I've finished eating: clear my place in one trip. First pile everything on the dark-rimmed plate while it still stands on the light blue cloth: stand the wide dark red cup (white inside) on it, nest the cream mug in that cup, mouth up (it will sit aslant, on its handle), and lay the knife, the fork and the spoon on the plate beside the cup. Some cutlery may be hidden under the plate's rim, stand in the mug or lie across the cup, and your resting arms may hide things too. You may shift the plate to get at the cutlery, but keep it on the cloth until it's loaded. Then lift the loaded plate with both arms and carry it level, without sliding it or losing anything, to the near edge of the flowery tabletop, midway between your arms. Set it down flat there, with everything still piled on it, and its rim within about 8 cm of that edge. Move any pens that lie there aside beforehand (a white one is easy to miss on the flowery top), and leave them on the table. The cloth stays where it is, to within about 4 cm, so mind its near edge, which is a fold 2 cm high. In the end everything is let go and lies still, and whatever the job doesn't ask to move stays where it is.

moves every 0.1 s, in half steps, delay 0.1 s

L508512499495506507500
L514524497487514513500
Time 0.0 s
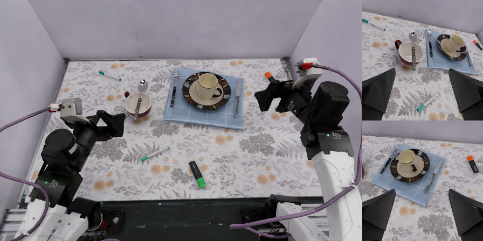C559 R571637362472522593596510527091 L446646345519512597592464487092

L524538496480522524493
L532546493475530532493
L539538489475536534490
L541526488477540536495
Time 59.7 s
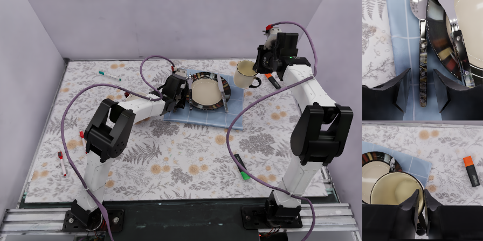C559 R576664414486557581599507512008 L497705402517566573597500478038

hold
hold
hold
hold
L500500500500500500462
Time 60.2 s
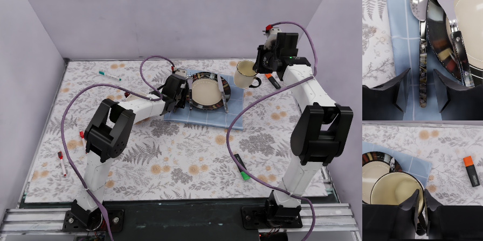C559 R576664414486557581599507512008 L497705402517566574598500478038

L500500500500500500462
L500500500500500500475
L500500500500500500488
L500500500500500500487
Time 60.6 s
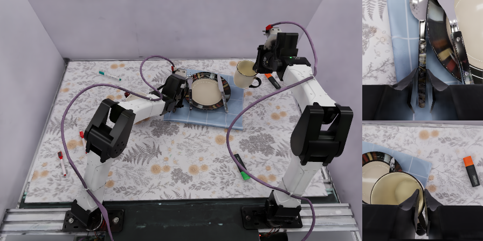C559 R576664414486557581599507512008 L497705402517566574598500478014

L500500500500500500487
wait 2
L484498503
L468496507
L459488508
L450482506
L454456504
L466430499496502504490
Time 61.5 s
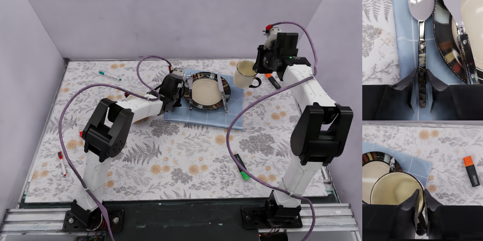C559 R576664414486557581599507512008 L494705404517564575598498479014

L483404493496504504490
L497380494
L532376501506502499490
L562378501510498497490
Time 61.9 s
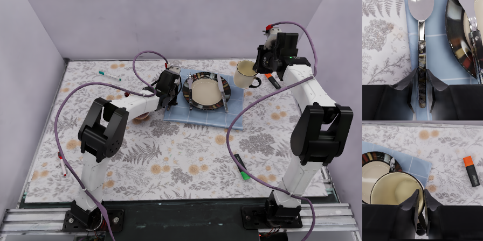C559 R576664414486557581599507512008 L490701403513569571598501481014

L558400499510496495490
L574426492508492497490
L571456488502488498490
L568470494502484500490
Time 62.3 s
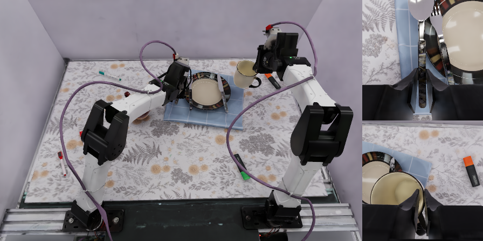C559 R576664414486557581599507512008 L500689403514565574598500481014

L550482494500488500490
L537488491498488502490
L528486494498488502490
L530476501502488500490
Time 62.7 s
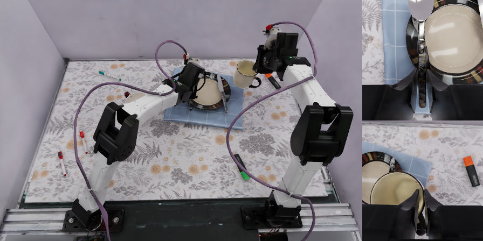C559 R576664414486557581599507512008 L509689402511566575599500486014

L528476500502492500490
L526478496502494500490
L522480496
L518480498502494502490
